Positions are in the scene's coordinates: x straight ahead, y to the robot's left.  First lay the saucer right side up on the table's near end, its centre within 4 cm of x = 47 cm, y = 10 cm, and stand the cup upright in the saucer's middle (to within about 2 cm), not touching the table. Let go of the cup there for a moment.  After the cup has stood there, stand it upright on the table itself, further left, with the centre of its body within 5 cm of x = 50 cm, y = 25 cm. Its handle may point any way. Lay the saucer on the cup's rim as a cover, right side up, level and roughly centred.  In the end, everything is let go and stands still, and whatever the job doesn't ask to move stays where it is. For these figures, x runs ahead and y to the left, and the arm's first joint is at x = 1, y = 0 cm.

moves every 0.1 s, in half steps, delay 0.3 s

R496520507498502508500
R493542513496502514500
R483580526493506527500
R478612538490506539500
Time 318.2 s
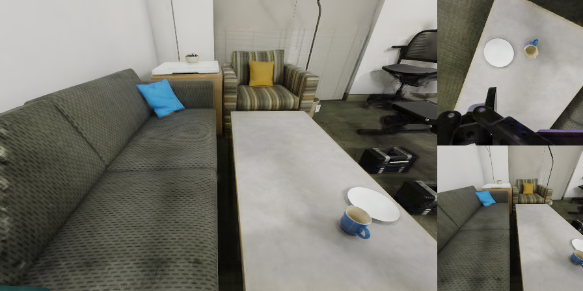C533 R618471293502599516407508463088e639382168

R472642551484510545500
R472664559481512549500
R473674563478514544500
R480682569478514538500
R487678573476514527500
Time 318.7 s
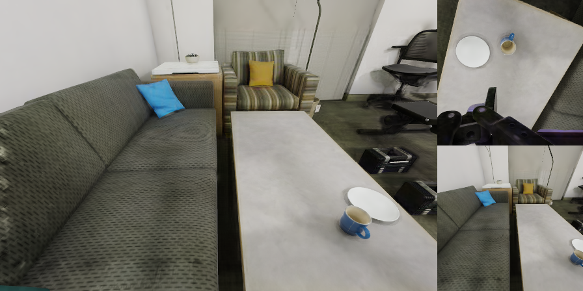C533 R614486297481597512406486468088e641377180

R493676583479514517500
R497680590480514505500
R493688589482512499500
R487694588481510493500
R482700584482510491500
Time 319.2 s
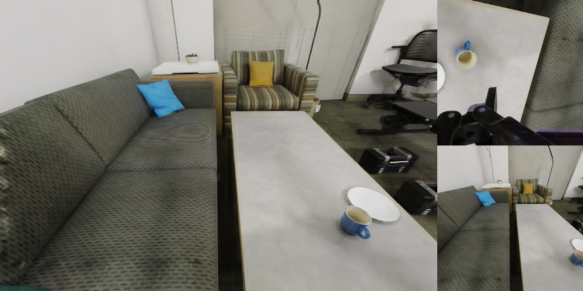C533 R607515304454589503412455484088e635373220

R479702579484510483500
R480702577485512479500
R482700576489512472500
R483700578493516465500
R484698576497516456500
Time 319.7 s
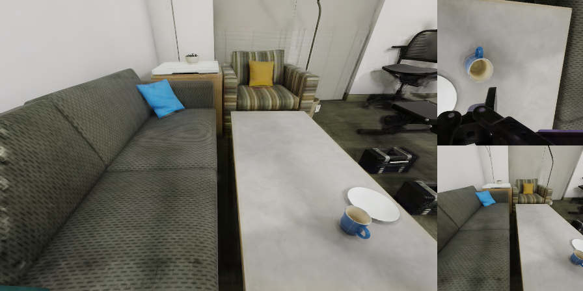C533 R603546315457590498410457497088e608390255

R483700572501516451500
R486682562504512452500
R489666551508508454500
R498630541508504463500
R503600534508502471500
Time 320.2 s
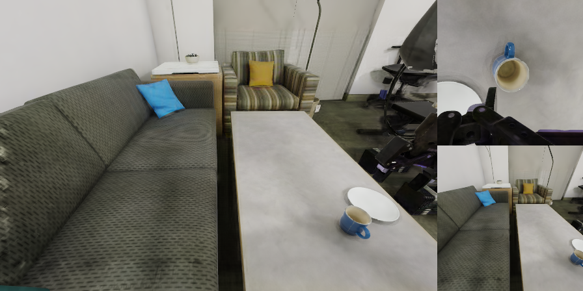C533 R599579324479598496402479506088e591417270

R508560531507502481500
R511532530505502489500
R509512529503502495500
R507502527
R507500522
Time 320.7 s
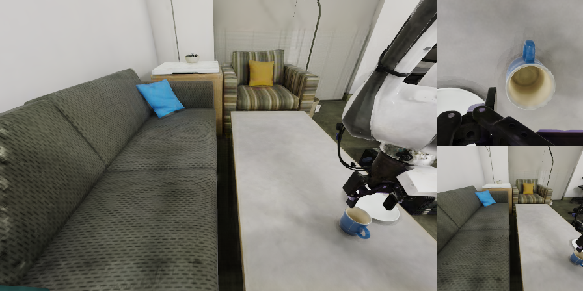C533 R597599327498600498400498508088e579439271

R504502516
R503504511
R503506505
R503506503
R504504501
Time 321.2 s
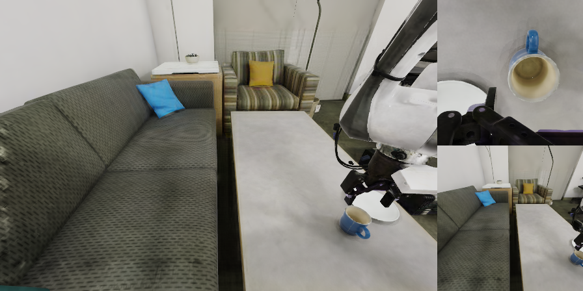C533 R598599330499600500400499508088e579440271

hold
hold
hold
hold
R500510500
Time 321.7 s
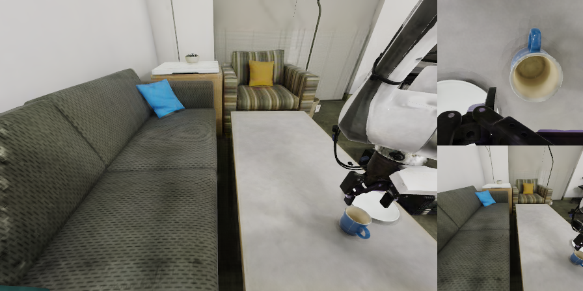C533 R598600330500600500400500509088e579442271

R501524498
R499548498
R499568498
R497572497
R498570501
R497554503
R494540507
R492526506
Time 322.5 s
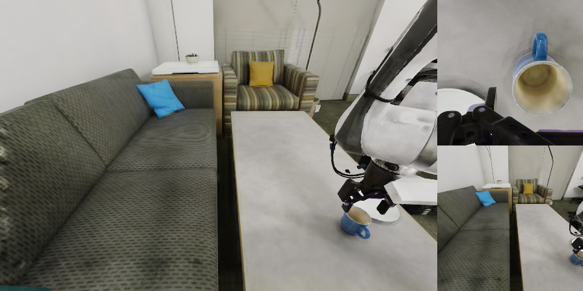C533 R599608329500600499400500509088e580448272

R490516506
R491510504
R493506502
R494504500
R494504500
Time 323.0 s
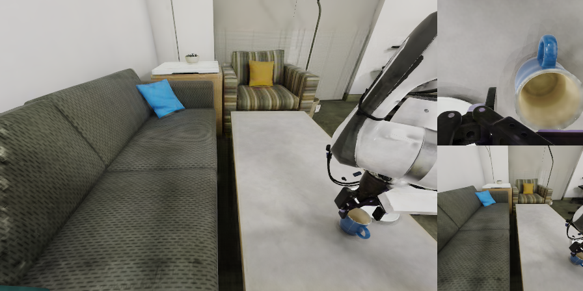C533 R599614330501600499400501508088e581454273

R496504499
hold
hold
hold
hold
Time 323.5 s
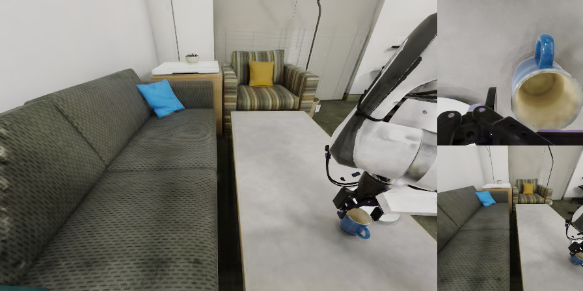C533 R598615330500600499400500508088e581455273

hold
R500498500500500500460
R500498500500498500460
R500498500500498500460
R500498500500498500460
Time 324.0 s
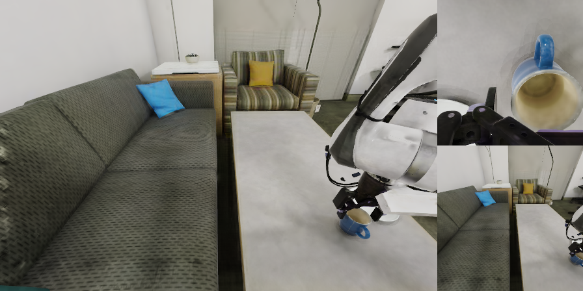C533 R598615330500600500400500509087e581455274

R500498500500498500460
R500500500500498500460
R500500500500498500460
R500500500500500500460
hold
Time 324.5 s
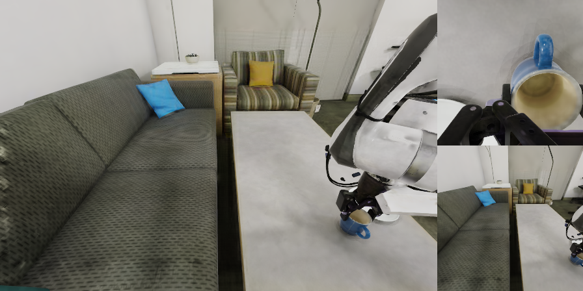C533 R598615330500600500400500509064e581455274

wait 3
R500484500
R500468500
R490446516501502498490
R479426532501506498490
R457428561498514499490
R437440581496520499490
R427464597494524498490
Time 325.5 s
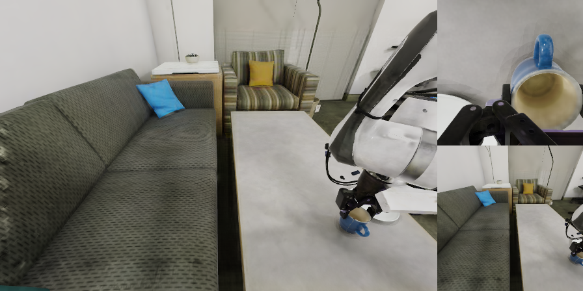C533 R598613332500600501400500509064e581454273

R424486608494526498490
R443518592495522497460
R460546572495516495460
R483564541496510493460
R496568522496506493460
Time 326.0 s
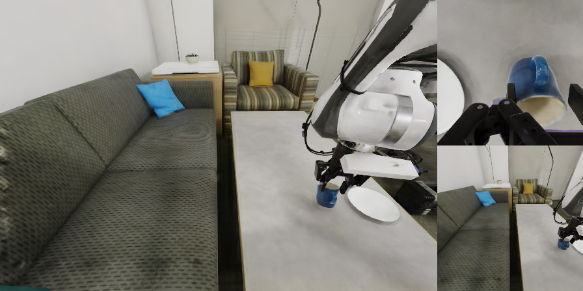C533 R585603349498600501402497520051e579453271

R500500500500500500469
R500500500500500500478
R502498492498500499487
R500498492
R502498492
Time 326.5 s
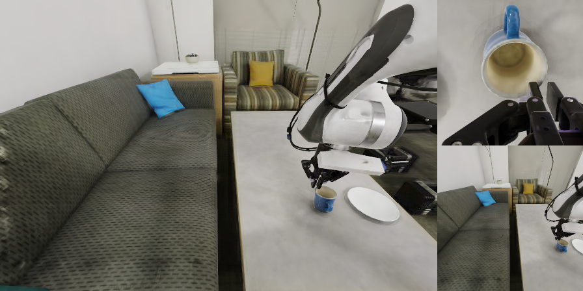C533 R581608357499600503403498524009e580463272

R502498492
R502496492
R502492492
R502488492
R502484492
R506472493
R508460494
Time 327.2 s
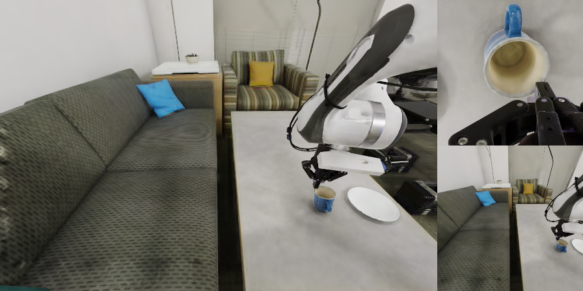C533 R580608357499600503403498523000e580463272

R515450491
R521442489
R520452487
R514464487
R509478488
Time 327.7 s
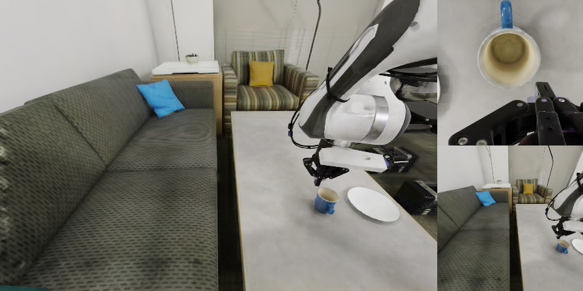C533 R581605357498600503403498524000e580460272

R507486487
R505490489
R506490491
R503488495
R501490496
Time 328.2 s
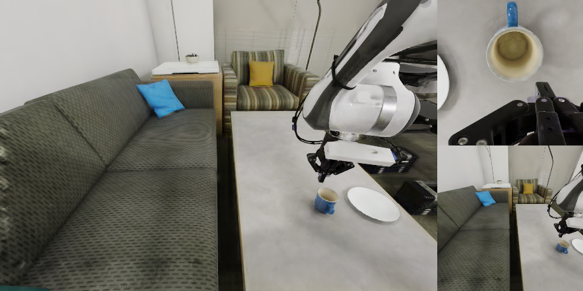C533 R583601357498600502403498524000e580455272

R501492498
hold
hold
hold
hold
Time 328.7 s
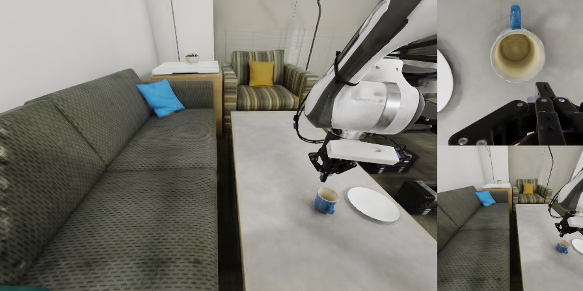C533 R583600356498600502403498524000e580453272

hold
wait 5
R520508495503504505520
R540512490504506507520
R573522476509512519517
R594524467513516530509
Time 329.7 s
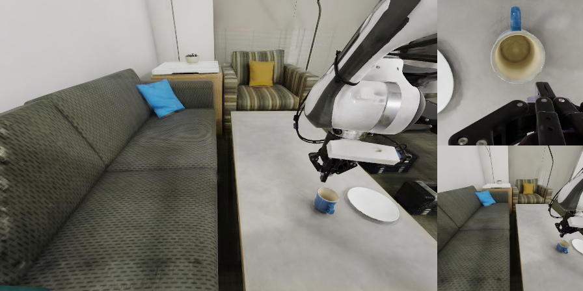C533 R583600356499600502403498524002e580453273

R605522462515522539500
R607512464517524544500
R603504469520526549500
R600500473524528552500
R609502471527532555500
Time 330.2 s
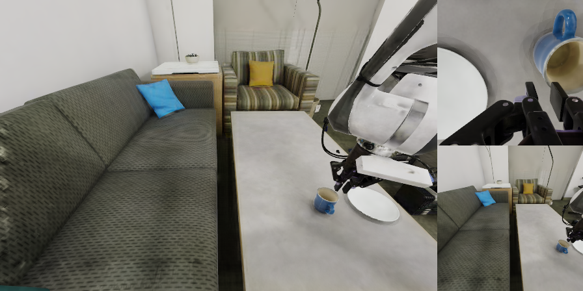C533 R599607350489599510406486531021e593451280

R616508468530534560500
R627514467534536561500
R633518465534536561500
R618520469528532549500
R601522477525526538500
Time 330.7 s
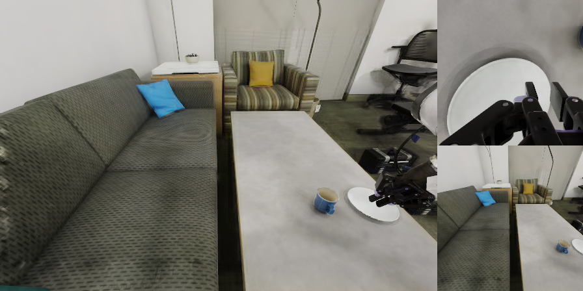C533 R622611341462588527423453543021e627449289

R569520489518518525500
R544516499512510518500
R522512510510504511500
R512508516506502508500
R508508517505502505500
